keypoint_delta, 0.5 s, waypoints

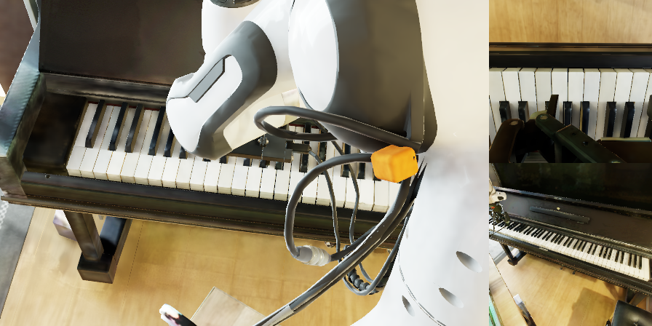R -2 862 571, 1 100 0, -99 1 13, 88. Camera 949, 1 84 55, 100 -1 0

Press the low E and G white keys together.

R500502501503500499494500501
